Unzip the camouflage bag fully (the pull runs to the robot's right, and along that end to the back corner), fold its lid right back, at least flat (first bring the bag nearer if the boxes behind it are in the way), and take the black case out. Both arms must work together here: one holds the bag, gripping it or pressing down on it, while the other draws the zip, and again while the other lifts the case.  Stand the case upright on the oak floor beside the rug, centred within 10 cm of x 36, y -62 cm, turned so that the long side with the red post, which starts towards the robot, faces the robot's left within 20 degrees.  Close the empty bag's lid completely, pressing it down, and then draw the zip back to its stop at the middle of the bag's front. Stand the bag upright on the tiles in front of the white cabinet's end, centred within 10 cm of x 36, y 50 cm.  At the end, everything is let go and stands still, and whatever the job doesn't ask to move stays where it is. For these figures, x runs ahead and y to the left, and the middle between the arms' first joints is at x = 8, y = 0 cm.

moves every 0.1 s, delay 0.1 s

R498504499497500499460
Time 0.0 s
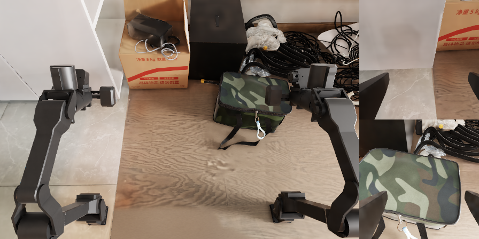C558 R594647376498564577600499503086 L428646374500563578600502499087

R496509499495500499460
R492519498488500497469
R489528496482501496491
R486537494476501494507
R484540492473501494500
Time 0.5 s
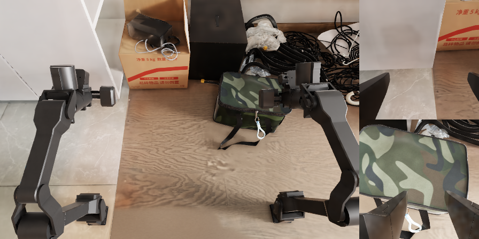C558 R590656374502578562600495503041 L428646374500563578600502499086

R487536490477494494500
R491531489481487495500
R495526488486479496500
R496522487489474498500
R498518487492475499500
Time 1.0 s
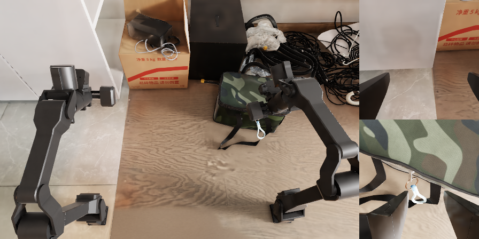C558 R586673369502594533596489526039 L428646374500563578600502499086

R498514489493478499500
R499510492495486499500
R500506495497491500500
R500503498499496500500
hold
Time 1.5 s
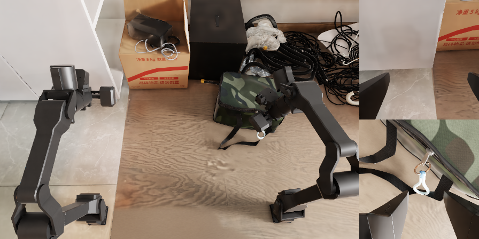C558 R586678364495597524585492552039 L428646374500563578600502499086

hold
hold
hold
R499507503
R498513505
R498522507
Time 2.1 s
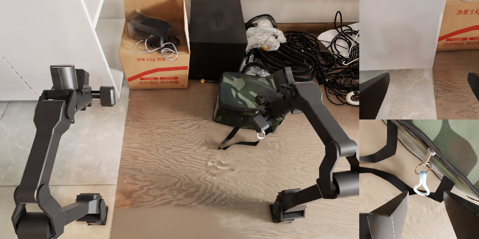C558 R585680365495597523585492553039 L428646374500563578600502499086

R497526508
R498524507
R498518505
R499516504
R499517504
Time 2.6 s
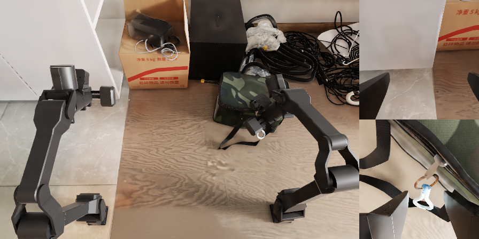C558 R584691368495597523584492553039 L428646374500563578600502499086

R500510502
R500503501
R500500500500500500460
R500500500500500500460
R500500500500500500476
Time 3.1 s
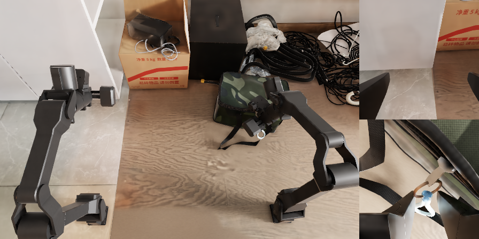C558 R584694368495597523584492553015 L428646374500563578600502499086

R500500500500500500494
R500499501500500500495
R500500500500500500495
hold
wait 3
R493500496500503500495 L505501500500501500460
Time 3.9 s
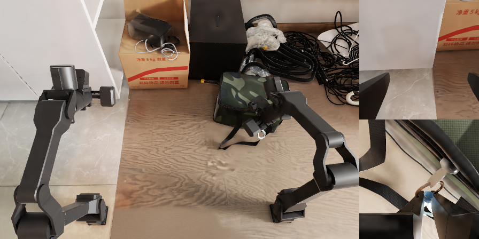C558 R584694368494597523585492553005 L428646374500563578600502499086

R486500491500506500495 L509501500499502500460
R479500488500508500495 L519502501498505501460
R477500486500508501495 L526503501498506501460
R473500484500509501495 L536505501497508501472
R472500482499509501495 L541505502496510501484
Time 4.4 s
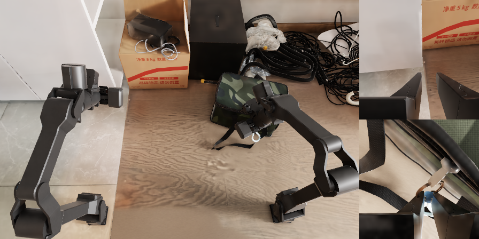C558 R577694364500597525590490541005 L437647375505565576600503491008

R470500482499510501495 L546505502496511501500
R470499482500510501495 L549505502496512501500
R470499481500509500495 L551506501495512502500
R470500481499509500495 L551506502495512502500
R470500482499509501495 L552507501495512502500
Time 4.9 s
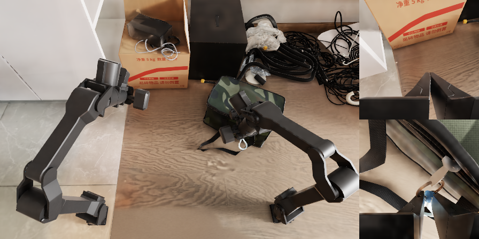C558 R563694356504597525596489525005 L461650376518571569596504471000

R470499482500508501495 L551507502495512502500
R470499481500508501495 L551506502496512502500
R470500481500508500495 L551506502496512501500
R470499482500507501495 L551506501495512501500
R469499482499507501495 L550506501495512502500
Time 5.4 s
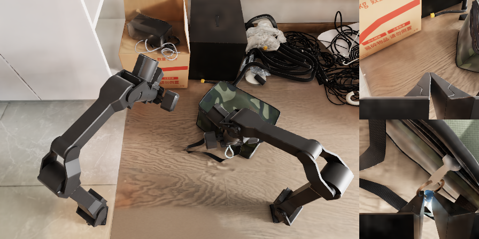C558 R549694347509596525599488509005 L486653378529576558588504452000

R470500481499507501495 L548506501496512502500
R470500481499507501495 L545506501496511501500
R472500483500505501495 L538505501496509501500
R475500484499504500495 L532503501497508501500
R478500486499504500495 L522502500498506501500
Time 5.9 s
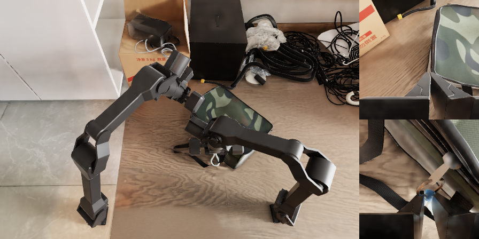C558 R536694339512596525599488497005 L508656379536581546577501437000

R479500486499504501495 L515502500499504500500
R487500491 L507501500
R493500495 L502500500
R498500498
R498500498
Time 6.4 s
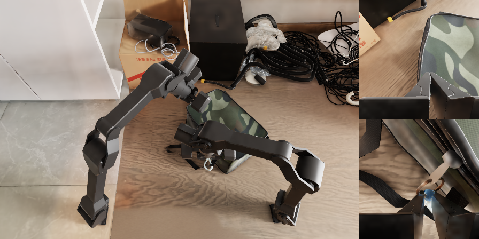C558 R530694335514596524599488492005 L514657379538582543574501433000

R497500498
R497500498
R497500498
R497500498
R497500498
R497500498
R498500498
R497500497
R497501497
R497500498
R498500498
R498500498
R498500498
R497500497
R498500498
R498500498 L509505503500501498500
R498500498 L516508506501502496500
R498500498 L526515510501504494500
R498500498 L532518511501506493500
R497500498 L535519512501506492500
R498500498 L534520512501506492500
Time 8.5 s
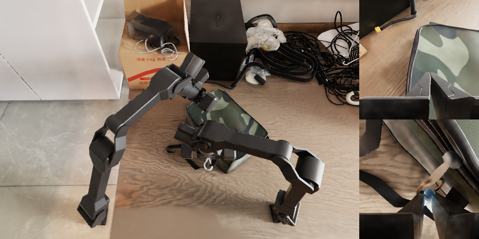C558 R530694335514596524599488492005 L525663383548577542570495429000

R497500497 L533519512501506491500
R498500498 L533518511501506491500
R497500498 L523517508501504494500
R497501498 L513515504500502497500
R498500498 L505514502
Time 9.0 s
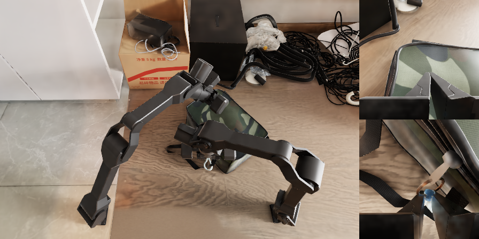C558 R530694335514596524599488492005 L539673388560570538562488423000

R498500497 L502514501
R498500498 L500513501
R497500498 L500515500
R497501498 L500513500
R498500498 L500511499
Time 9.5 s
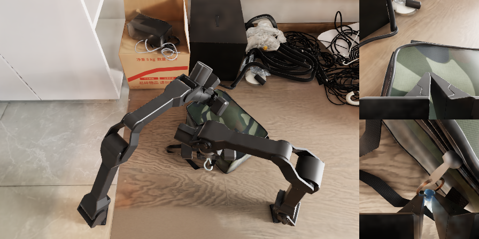C558 R531694335514596524599488492005 L540675389563567539561488422000

R497500497 L499511499
R497500498 L499511499
R498500498 L499510499
R497500498 L500511499
R498500498 L499511500
R498500498 L500510499
R498500498 L500510499
R497500498 L499510499
R497500498 L500510499
R498500498 L500510499
R498500498 L500510499
R497500497 L500511499
R498501498 L499511499
R498500498 L500510498
R497500498 L499510499
R497500498 L499510500
R504500491499497501495 L500510499
R509500484499494501495 L500510499
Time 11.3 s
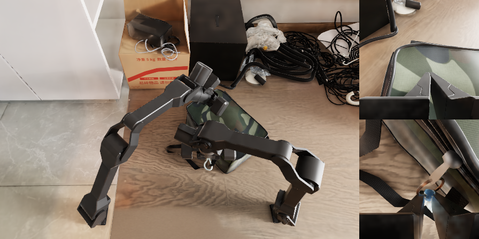C558 R531694335513596524599488493005 L540675389563567539561488422000

R513501480499492500495 L500510499
R515500479499491500495 L499510500
R516500479500489501495 L499510499
R516500479500488501495 L499510499
R516500479499487500495 L500511499
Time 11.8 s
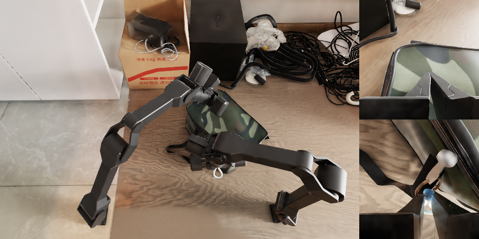C558 R538694326509596526599488509005 L540675389563567539561488422000

R516499480499487500495 L500511499
R516500481499487501495 L500510499
R516500482500487501495 L499510499
R515499486500488500495 L499510499
R514499489500489500495 L499511500
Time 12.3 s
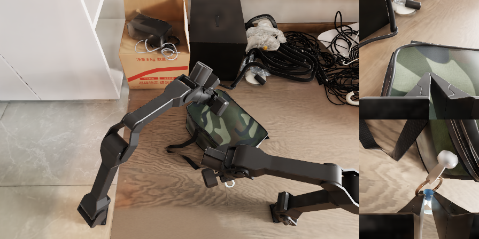C558 R546694317503596526595489530005 L540675389563567539561488422000

R513499491500489501495 L500511499
R513499491500489501495 L500511499
R513499493499488501495 L499510499
R515499495498488501495 L499510499
R515499499499487501495 L499511500
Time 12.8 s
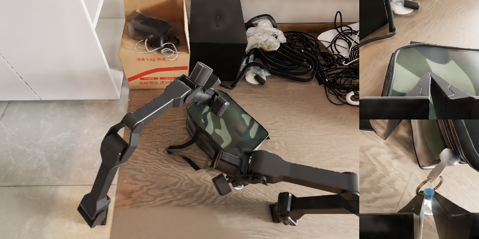C558 R554694315498596528588488546005 L540675388564567539561488421000

R514499501499487501495 L498511501
R514498504499488501495 L498510501
R515499505499489500495 L497511501
R516499508500488500495 L497511501
R517499511500486500495 L497510501
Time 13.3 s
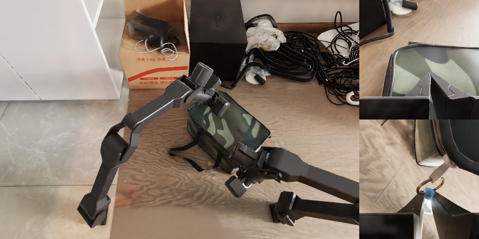C558 R561694316492597523576491564005 L541675388564567538560488421000

R518498514500485501495 L497510501
R519499515500484500495 L497510502
R520499515501484500495 L497510501
R520498515501484501495 L497510501
R520499516501485501495 L497510501
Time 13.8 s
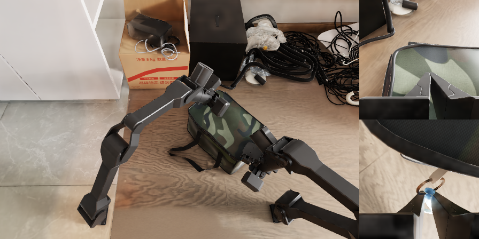C558 R571694322486597519557492582005 L541675388564566538560488421000

R519498517501485501495 L497510501
R520498517501486500495 L497510501
R520498517501487500495 L498510502
R519498517501487500495 L498510502
R519498517501486500495 L497510501
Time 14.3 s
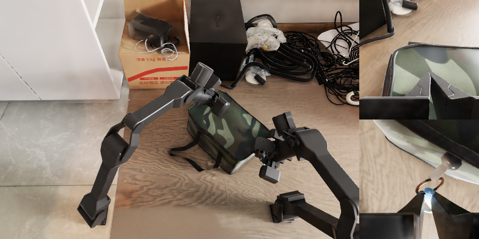C558 R582694330482597514536494593005 L541675388564567538560487421000

R518498517501485501495 L497511501
R518497517501484501495 L497511501
R515497514501489501495 L497510501
R512498512502494500495 L497510501
R509498510 L497510501
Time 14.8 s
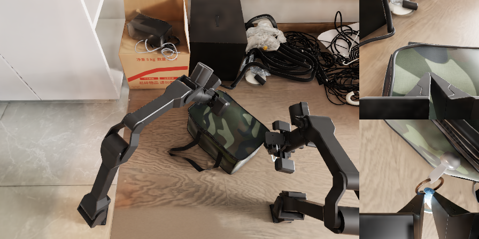C558 R590694337478597508514495599005 L541675388564566538560488421000

R509498510 L497510501
R509498511 L497511502
R509497510 L497511502
R505498506 L498510501
R502498503 L498510501
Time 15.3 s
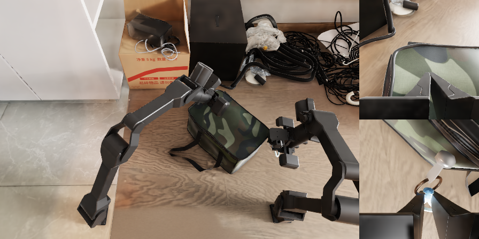C558 R595694341478597509513494599005 L541675388564566539560488421000

R500498502 L498511501
R499498502 L498510501
R499498502 L498510500
R500498502 L498510500
L498510501
R500498501 L498511500
L498510500
L498511500
L498511500
L498511500
L498511500
R500500500500500500517 L498511500
R500500500500500500517 L498511500
R500500500500500501514 L498511500
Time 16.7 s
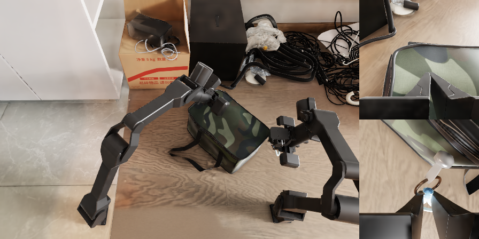C558 R595693342478597510513492599016 L541675388564567539561488421000

R500502498 L497511501
R501502498 L498511500
L498510500
L498510500
L498509500
L498510501
R502492499 L498510501
R504483498 L498510501
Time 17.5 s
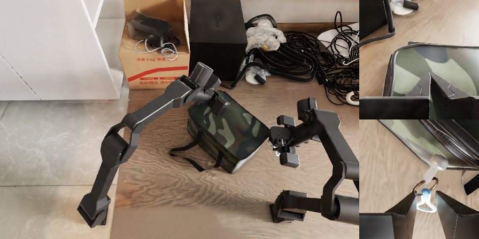C558 R595693342477597511514492599021 L541675388564567539561488421000

R507473497 L498500500
R508466496 L498492500
R516466495501506497519 L493484495501499500500
R523471494501512495519 L489476489504498497500
R533476493502520492508 L481479477511497492500
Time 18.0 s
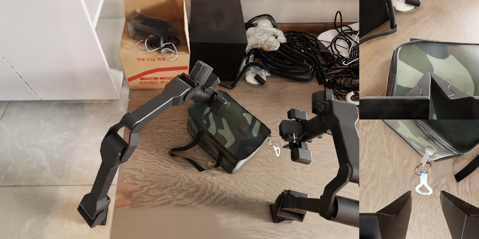C558 R600679340479597512518492598037 L538672387562568539562488422000

R522486495502514494500 L481490477511497493500
R524487495502516494500 L473497468515497490500
R532484494502521492500 L464494459519495487500
R541479492503526490500 L460495452523494484500
R536481492502523491500 L465512455520496483500
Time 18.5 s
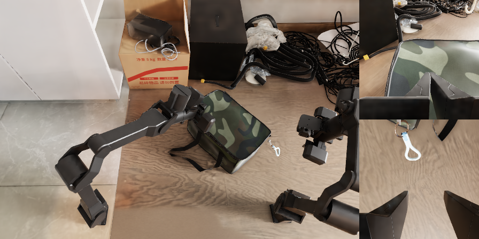C558 R616670337498598519548484586040 L525666371569543559566498425000

R530483493502519492500 L469530459518499482500
R521489495502513494500 L481537474512500486500
R514494497501509497500 L491535487508500490500
R506497499500504499500 L500527498505500494500
R502498500 L503524501503500497500
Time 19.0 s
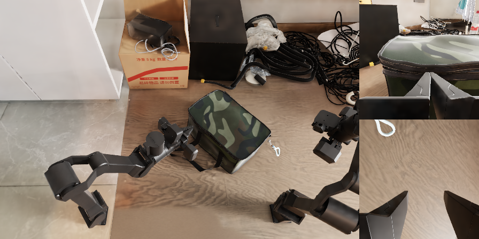C558 R627664335513597520566476571040 L515680357574511567567500426000

L502513502
L500505501
hold
hold
L504500503
L508500507
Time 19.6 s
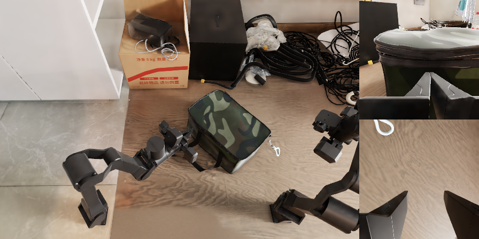C558 R628664335513597520566476571040 L516684358574508567567500426000

L510500509
L510501509
L511500509
L511500508
L507494506
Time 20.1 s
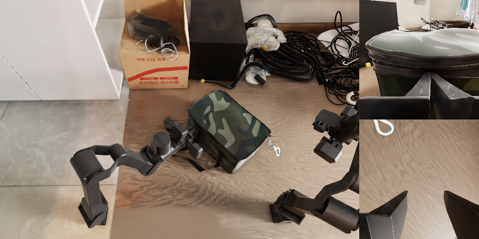C558 R628664335513597520566476571040 L521684362573509567568500426000

L504488504
L503484503
L503484503
L503483503
L503484503
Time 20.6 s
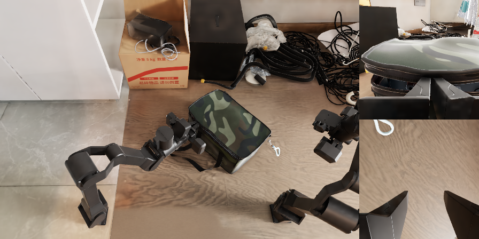C558 R628664335513597520566476571040 L523678364573509567568500426000

L505480504
L507477505
L508473507499500501500
L509473508
L511472510
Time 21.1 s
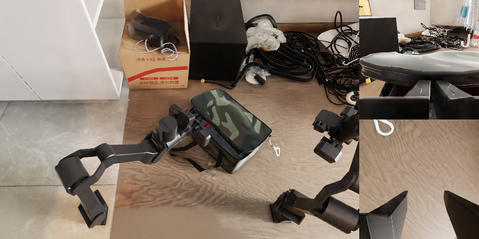C558 R628664335513597520566476571040 L526667367573510567568500426000

L512473511
L517473515499500501500
L522476519
L526480522
L526483523499500501500
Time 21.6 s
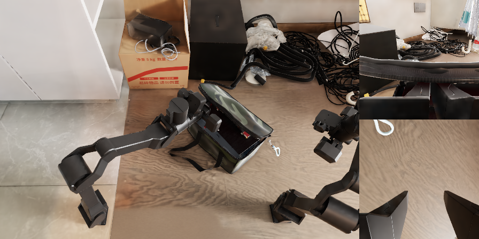C558 R628664335513597520566476571040 L534655374573512567568501426000

L527488524
L529493525499500502500
L529500525
L527504523499500501500
L526509522499500501500
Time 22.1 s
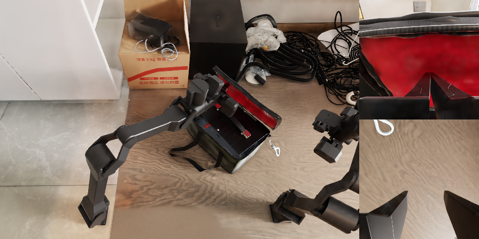C558 R628664335513597520566476571040 L548651387573514567568501426000

L525512522
L523514520
L521514519
L518514516
L516512514
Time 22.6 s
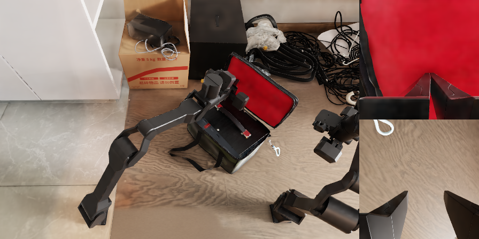C558 R628664335513597520566476571040 L560658397573516567568501426000

L503509504
L491505497
L475506489
L463507484501500499500
L451511478501500498500
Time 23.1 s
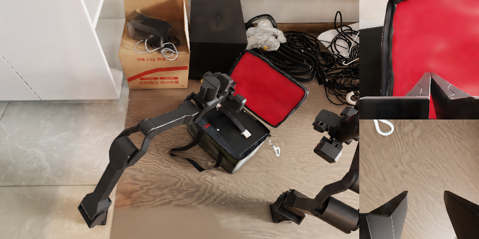C558 R628664335513597520566476571040 L556662397573516567568501426000

L444511475501500498500
L441514475501500498500
L441514475502500498500
L447511477
L454509480502501498500
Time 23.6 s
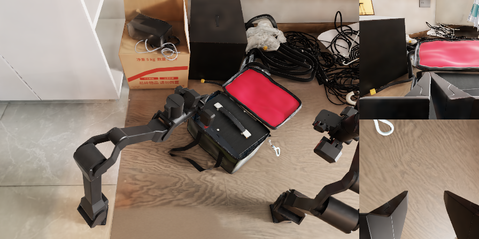C558 R628664335513597520566476571040 L528667384573511568568500427000

L469506486
L481503491
L492501496
L497501499
hold
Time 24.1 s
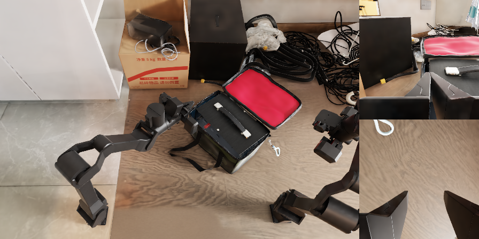C558 R628664335513597520566476571040 L516669379573509567567500426000

hold
R494500503501500501500 L501501502
R489500505502500503500 L502503504
R476500510503501506500 L502503505
R465500514505502508500 L502503505501500499500
R452500519506502512500 L501503506
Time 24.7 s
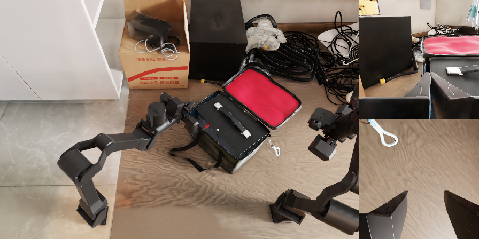C558 R621664338508597523568478570040 L516670381574509567567500426000

R446500522507503514500 L502504505
R441500524507502515500 L502504505
R441500523507503514500 L502504506
R441500524507503514500 L502503507501500499500
R441500523507502515500 L502504506
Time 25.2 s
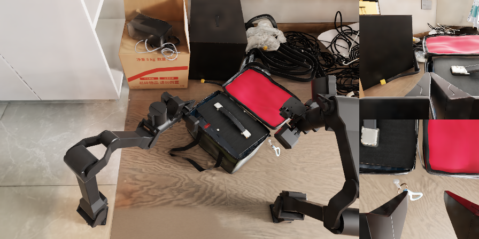C558 R593664349487593534575487565040 L517672383574508567567500426000

R442500523508502515500 L501504506
R443500524507503514500 L502503506
R450500521506503512500 L502504506500500499500
R457499518505502511500 L502503505
R472500512504501507500 L501503505
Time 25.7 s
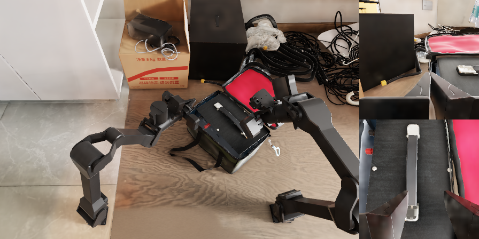C558 R564665359468583545580498560040 L518674386574507567567500426000

R483500508503501505500 L501503505
R493501503 L501502503
R498501501
hold
hold
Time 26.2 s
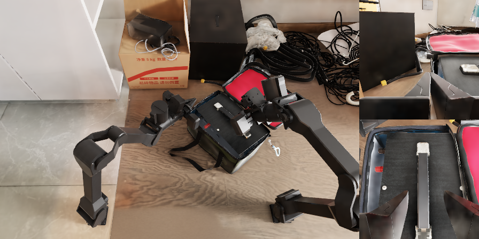C558 R558665362464580548580500560040 L518675388574506567567500426000

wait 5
R504500498499498498490 L502504498
R508500495499496497490 L504509497
R519500489498490495500 L503511497
R529500485498486493500 L501510499
R539501479497481490500 L500510500
R544501476496478488500 L500509500
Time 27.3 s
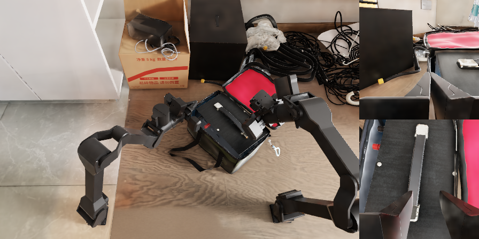C558 R568665357464584540570497571030 L520678387574505567567500426000

R547502474496476487500 L500511500
R548502474496476487500 L500513499
R542507480496478489500 L500512499
R537512486497480490500 L499510500
R531519492497481491500 L499510500
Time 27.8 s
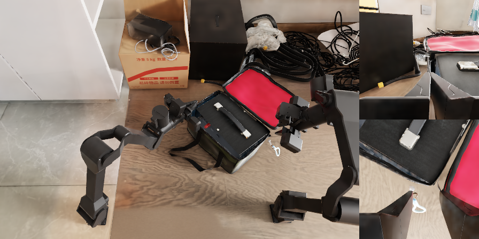C558 R590667346470593520535491593030 L520678387574501567567500426000

R529523496497482492500 L500510499
R523520498497486494500 L500510499
R517516499498489495500 L499510500
R509508500499494497500 L499510500
R503503500 L500510499
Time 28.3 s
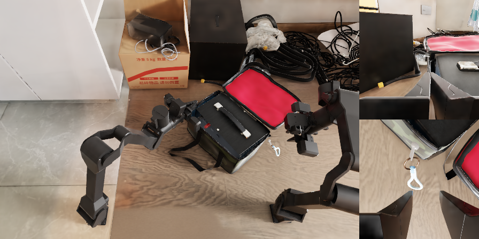C558 R602676345476597509510493599030 L520678387574501567567500426000

L500510499
L499510500
L499510500
L500510499
L500510499
L499510500
L500510499
L500510499
L499510500
L499510500
L500510499
R496506498 L500510499
R492513496 L499510500
R488518494 L499510500
R487521494 L500510499
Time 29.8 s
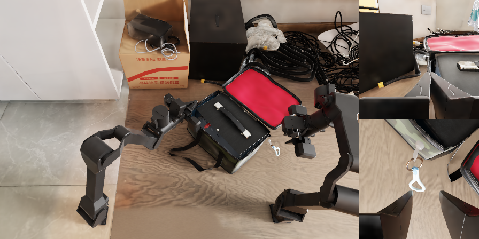C558 R600680343476597508509493599030 L520678387574501567567500426000

R488520495 L500510499
R491519497 L499510500
R494516499 L499510500
R496515501 L500510499
R496514502 L500510499
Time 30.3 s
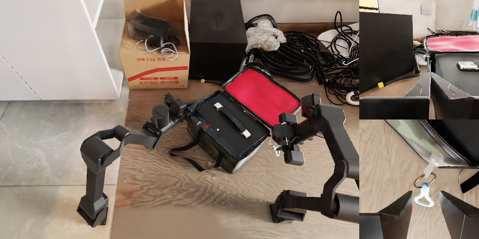C558 R595689342477597509509493599030 L520678387574501567567500426000

R497513502 L499510500
R498508501 L499510500
R499503500 L499510500
R500500500500500500470 L500510499
R500500499500500500470 L500510499
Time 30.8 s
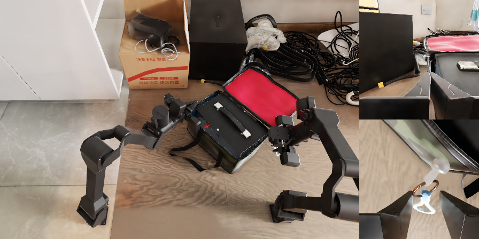C558 R594693342477597509509493599022 L520678387574501567567500426000

R500500500501500500485 L499510500
R500500500500500500495 L499510500
R500500500500500500495 L500510499
R500500501500500500495 L500510499
R502500502 L499510500
R504500504 L499510500
